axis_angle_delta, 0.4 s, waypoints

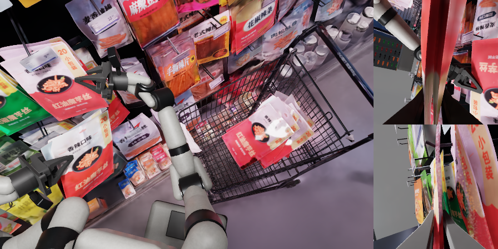R 433 249 1298, -29 85 44, 87 42 -24, 9. L 208 201 1303, 73 -45 -52, 39 89 -22, 16. Camera 116 -202 1954, 32 17 -93, 19 -98 -11

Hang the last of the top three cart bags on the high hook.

right position: 1.2 0.5 -0.5; rotation: 0.32 -0.94 -0.14 4.2; gripper: 0.2
left position: -0.1 0.0 0.2; rotation: -0.89 -0.24 -0.40 0.7; gripper: 1.0
